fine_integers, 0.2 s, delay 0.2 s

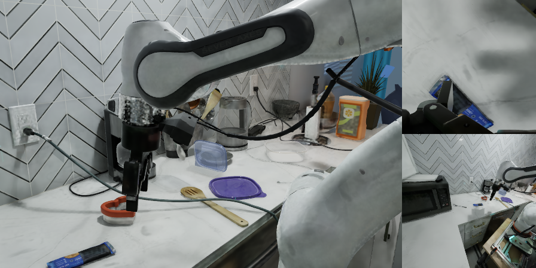R -49 334 177, -5 9 -99, -91 -41 1, 87. Camera -535 -57 483, 86 44 -26, 45 -89 0
-4896,33413,17667,-25931,16814,1436,8717

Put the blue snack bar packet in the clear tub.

-7059,41995,13671,-27614,10303,5741,8717
